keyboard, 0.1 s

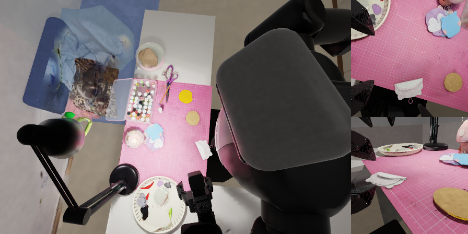R 189 835 33, -64 43 -64, 30 90 30, 48. L 71 755 -131, -8 94 34, 97 0 23, 84. Camera 882, 0 98 19, 100 0 0

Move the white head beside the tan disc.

-
